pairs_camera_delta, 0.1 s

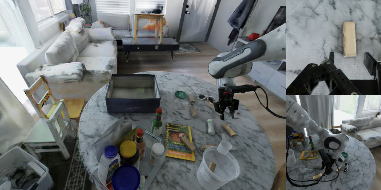R 461 124 756, 10 99 9, -98 11 -17, 55. Camera 586, 5 -79 -61

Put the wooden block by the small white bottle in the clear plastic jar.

position x=-6 y=-1 z=-1 rotation rx=-2.1 ry=-1.3 rz=+0.9 grip=+1
